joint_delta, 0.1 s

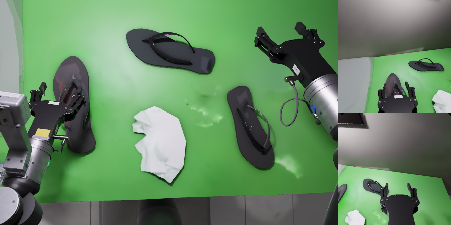R joints -9 12 4 -126 10 62 6, 461 -219 242, 79 13 -60, 14 -99 -3, 70. L joints 35 17 4 -119 -14 29 4, 365 220 116, 80 -11 -60, -13 -99 0, 70. Camera 302 32 689, 2 -9 -100, -1 -100 9

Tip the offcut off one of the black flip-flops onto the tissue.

R500500500500500500500499 L451463512489490634546500
